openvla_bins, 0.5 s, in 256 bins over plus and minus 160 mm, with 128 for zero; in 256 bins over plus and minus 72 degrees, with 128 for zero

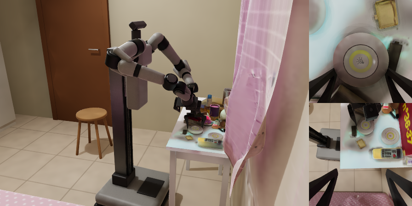R 179 44 1353, 16 58 79, 96 10 -27, 88. L 258 153 1627, -1 100 0, -100 -1 0, 87. Base. Camera 728, 0 -94 -34

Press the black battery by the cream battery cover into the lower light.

128 128 128 128 128 128 255 127 128 128 128 128 128 198 128 128 128
